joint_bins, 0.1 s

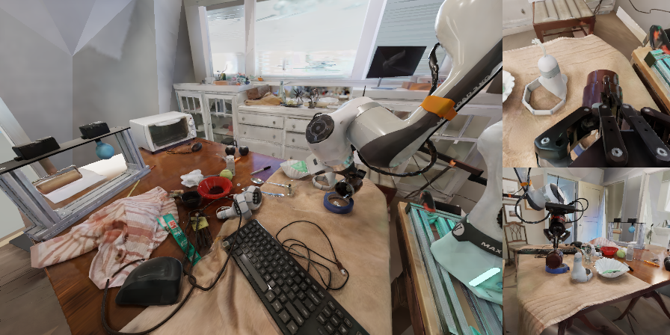R joints 32 -1 -23 -148 -43 110 -32, 332 -94 146, -28 -68 -68, -94 34 5, 9. Camera 360 544 498, 46 -73 -51, -85 -52 -2

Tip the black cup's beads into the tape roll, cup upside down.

129 132 129 131 129 125 129 0
